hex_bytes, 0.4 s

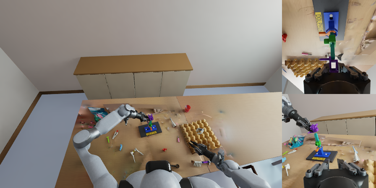R 376 1077 415, -62 32 72, 78 17 60, 23. L 53 1077 632, 69 70 16, -24 1 97, 22. Camera 1290, -2 75 66, 100 2 0

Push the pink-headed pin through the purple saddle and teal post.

800800800800800800BD18228078207D57F0805FEE
